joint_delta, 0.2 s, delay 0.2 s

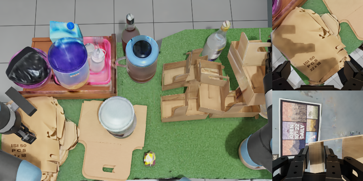R joints -224 -116 122 -167 -54 74, 498 -402 545, 96 -10 -26, -27 -4 -96, 23. L joints -205 -117 116 -90 -90 18, 333 307 316, 3 -1 -100, -68 -73 -2, 85. Camera 154 -42 1351, 27 -1 -96, -2 -100 0

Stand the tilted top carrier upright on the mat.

R638462454568207639500
